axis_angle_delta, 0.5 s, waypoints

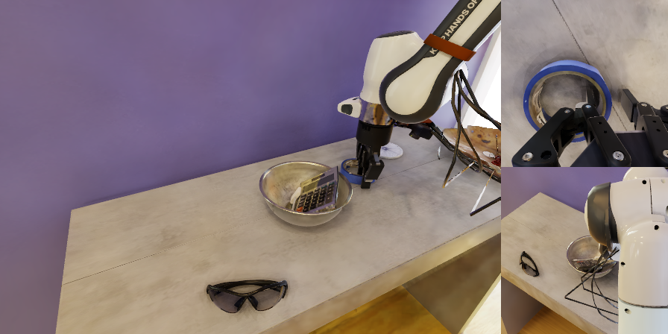R 519 215 16, -1 -2 -100, -83 56 0, 37. Camera 146 761 439, 74 -42 -53, -50 -86 -2

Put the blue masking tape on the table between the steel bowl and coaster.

position: 0.2 -0.1 0.5; rotation: 0.12 -0.99 -0.01 0.4
